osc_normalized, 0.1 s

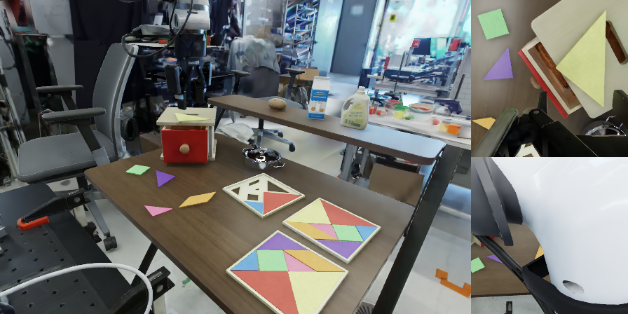R 646 206 157, 2 3 -100, 96 28 2, 70. Camera 249 -348 318, 65 64 -41, 71 -70 4

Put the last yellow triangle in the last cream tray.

[0.002, 0.029, -0.035, -0.002, 0.002, 0.015, -0.60]
